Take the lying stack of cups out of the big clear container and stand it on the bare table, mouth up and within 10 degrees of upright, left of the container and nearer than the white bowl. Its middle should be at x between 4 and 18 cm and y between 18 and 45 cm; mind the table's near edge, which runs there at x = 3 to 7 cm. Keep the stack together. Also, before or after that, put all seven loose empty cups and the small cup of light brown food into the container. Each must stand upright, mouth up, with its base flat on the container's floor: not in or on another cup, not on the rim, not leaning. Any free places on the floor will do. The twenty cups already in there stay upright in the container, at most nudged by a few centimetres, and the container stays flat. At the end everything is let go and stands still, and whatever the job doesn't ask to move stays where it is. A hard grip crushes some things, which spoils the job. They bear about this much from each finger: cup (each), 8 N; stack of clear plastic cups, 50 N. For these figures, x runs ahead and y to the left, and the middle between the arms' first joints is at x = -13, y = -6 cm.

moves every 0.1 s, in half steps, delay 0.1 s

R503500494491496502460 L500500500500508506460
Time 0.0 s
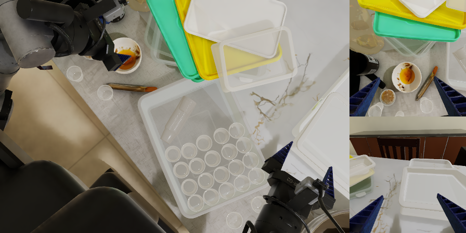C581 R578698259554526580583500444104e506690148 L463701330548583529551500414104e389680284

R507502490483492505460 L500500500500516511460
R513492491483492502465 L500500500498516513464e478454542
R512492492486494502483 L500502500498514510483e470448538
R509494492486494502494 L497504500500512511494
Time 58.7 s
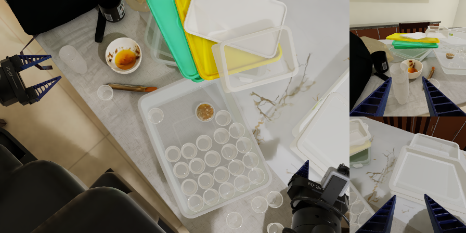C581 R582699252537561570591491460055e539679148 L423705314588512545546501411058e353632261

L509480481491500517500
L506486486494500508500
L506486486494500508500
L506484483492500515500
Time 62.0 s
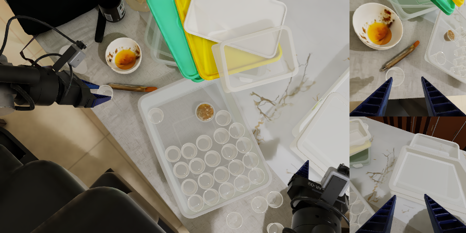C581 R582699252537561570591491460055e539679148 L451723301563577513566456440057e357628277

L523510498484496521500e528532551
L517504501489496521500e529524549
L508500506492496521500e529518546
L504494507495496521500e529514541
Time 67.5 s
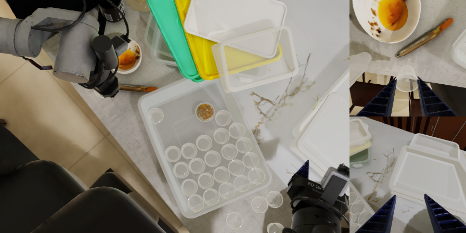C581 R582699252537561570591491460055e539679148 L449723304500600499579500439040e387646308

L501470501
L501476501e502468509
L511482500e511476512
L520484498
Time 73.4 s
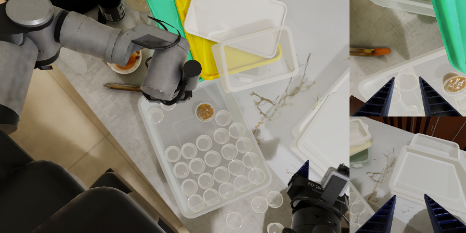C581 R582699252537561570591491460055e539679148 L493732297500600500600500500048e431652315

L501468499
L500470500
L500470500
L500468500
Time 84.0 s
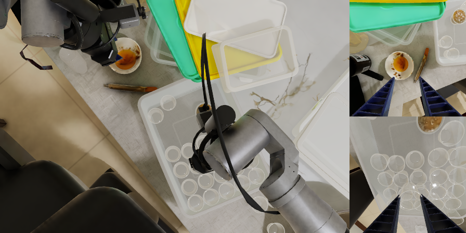C581 R518717256488599496595513530040e560641210 L463700323533594510529500404048e379635306

R462520595500482497500e433482589
R467518591502484493500e429480582
R471514587503484492500e425480572
R476512580505484490500e425480561
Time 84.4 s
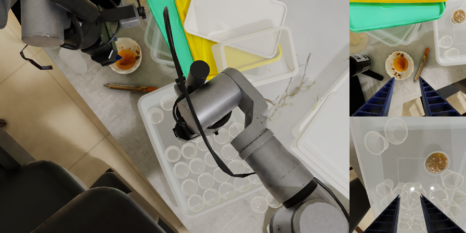C581 R510721275490599495590511543040e547638228 L463700323533594510529500404048e379635306

R483508573506486489500e430482551
R488504563506488489500e436484540
R492500553507490490500e448486529
R497500541506494492500e461490520
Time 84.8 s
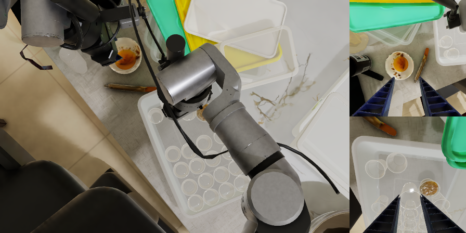C581 R505723289497600498585504553040e533635238 L463700323533594510529500404048e379635306

R500500524503496494500e475494512
R501500510e490496504
hold
hold
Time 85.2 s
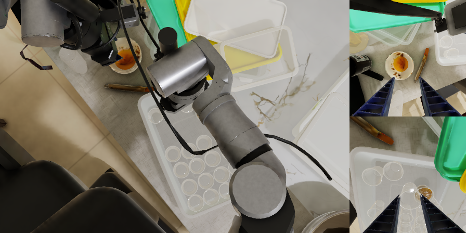C581 R505723293500600500584500555040e528634240 L463700323533594510529500404048e379635306

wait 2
R501508504
R501518507
R500544503
R501568499
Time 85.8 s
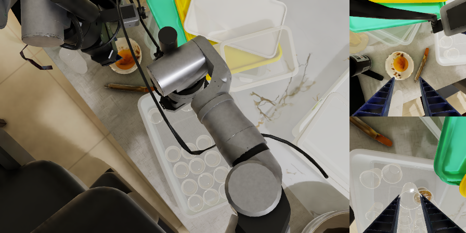C581 R505725294500600500583500555040e527635241 L463700323533594510529500404048e379635306

R502552496
R503528497
R503510500500502500514
R500506497500500500507
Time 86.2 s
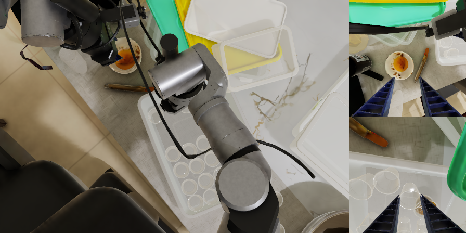C581 R505733294500600500584500555040e524640241 L463700323533594510529500404048e379635306

hold
hold
hold
hold
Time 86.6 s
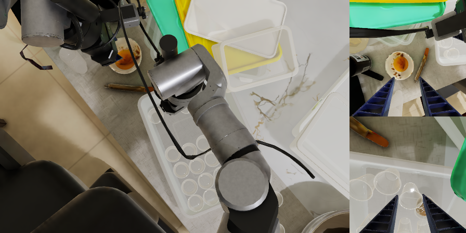C581 R505734294500600500583500555047e524640241 L463700323533594510529500404048e379635306

hold
R501470499
R500440500
R498424504
R497428503
R515428484501500501508
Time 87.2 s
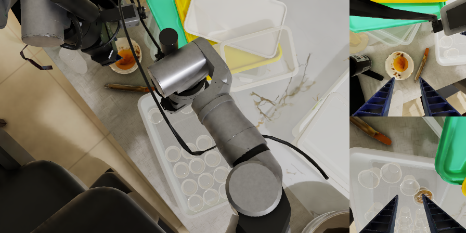C581 R505723293500600500584500555047e528634240 L463700323533594510529500404048e379635306

R531424466501500501508
R522454477500498500505
R500484494
R494498500
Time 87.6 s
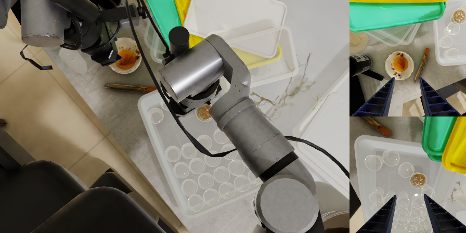C581 R510712289500600500584500554054e536627237 L463700323533594510529500404048e379635306

hold
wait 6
R507500499e506498497
R531504496501492499500e522498488
R567508487504484496500e545494472
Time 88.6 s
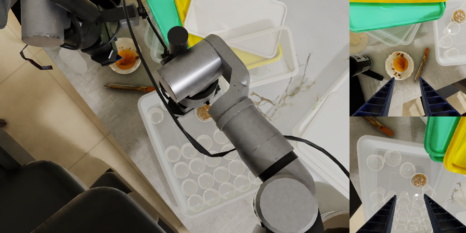C581 R510712289500600500583500556054e537626236 L463700323533594510529500404048e379635306

R595516473504480496500e563494456
R612520456503474494500e575492442
R624524437500468494500e581492425
R627528416499464496500e581492411
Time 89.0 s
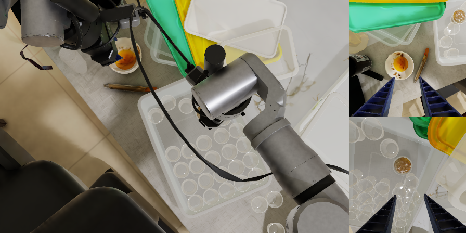C581 R530714284503600504571495570054e550624226 L463700323533594510529500404048e379635306

R620532397497464497500e578490398
R605534381494464497500e568488388
R586534369493464498500e557488385
R565530364494464503500e544486383
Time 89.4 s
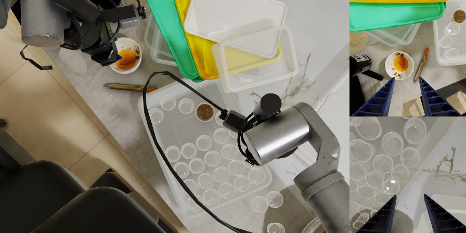C581 R552719267505600504552494585054e563622208 L463700323533594510529500404048e379635306

R545526369494468505500e532486387
R528522379494472505500e520488400
R513518399496478504500e509490418
R502512422496484504500e504492436
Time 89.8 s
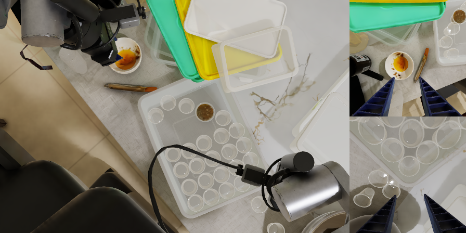C581 R564723239502600501528498596054e570619185 L463700323533594510529500404048e379635306

R498508453498490504500e501496463
R498506480e499498484
R500504492
R499502496
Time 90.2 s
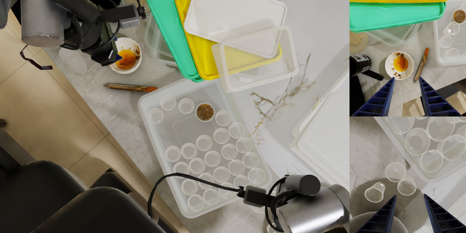C581 R564725231500600500522500598054e571618177 L463700323533594510529500404048e379635306

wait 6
R497522494
R498544489
R495554488497500500495
R497548494497500500495
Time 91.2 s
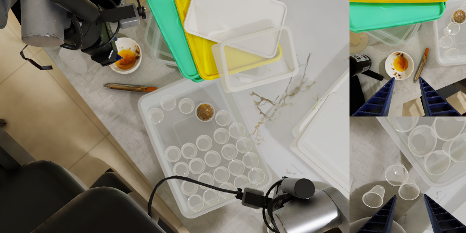C581 R564730230500600501522499598054e571620177 L463700323533594510529500404048e379635306

R497528497499500501495
R500510497500500500495e500514494
R500502500500500500495e502510493
R499500501500500500495
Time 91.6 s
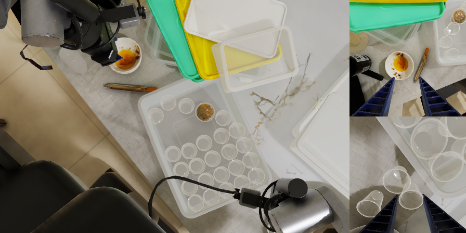C581 R563735229500600500522500598047e571624179 L463700323533594510529500404048e379635306

R500500500500500500495
R500500500500500500495
R500500500500500500495
R500500500500500500495
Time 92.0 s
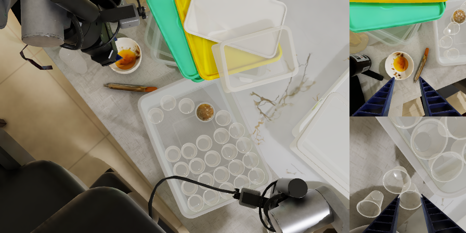C581 R563735229500600500522500598041e571624178 L463700323533594510529500404048e379635306

R500500500500500500495
R500500500500500500495
R500484500500500500508
R500468500
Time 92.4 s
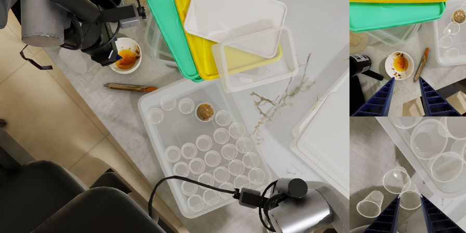C581 R563735229500600500522500598040e571623178 L463700323533594510529500404048e379635306

R501434504
R501410504
R481420526
R457442542
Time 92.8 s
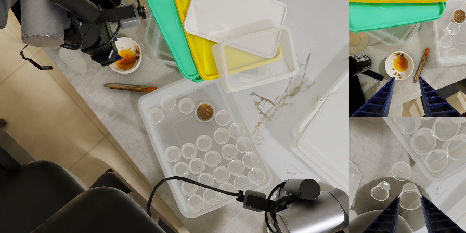C581 R563724228500600499522501597040e571618175 L463700323533594510529500404048e379635306

R446452547
R449450547
R470470530
R492490512
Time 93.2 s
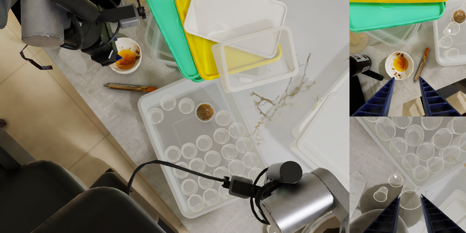C581 R553712237500600500522500597040e570614182 L463700323533594510529500404048e379635306

hold
hold
R501500504500502500500e500500503
R497500514500506500500e499502514
R492504527500514500500e497506530
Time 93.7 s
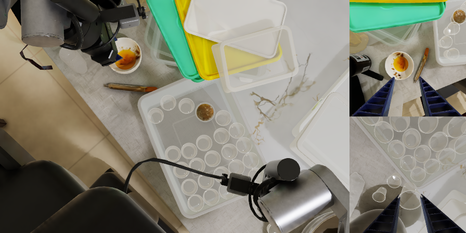C581 R553712238500600500523500597040e570614184 L463700323533594510529500404048e379635306

R487504542501520499500e495510545
R482506554501524499500e492514556
R473508565503528500500e487516566
R466508572504534499500e480518573
